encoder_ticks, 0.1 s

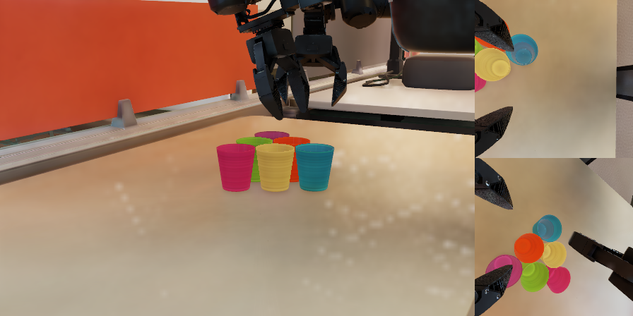R joints -13 -57 26 -117 0 15 81, 318 -176 143, -17 53 -83, 95 31 0, 92. L joints -75 24 -96 -99 -3 -14 -85, 273 -12 146, -34 0 -94, 1 100 0, 92. Camera -171 922 321, 50 -83 -23, -86 -52 -1
1903,1399,2349,721,2051,2221,2968,92,1195,2326,961,922,2016,1893,1083,92

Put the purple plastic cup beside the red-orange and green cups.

done
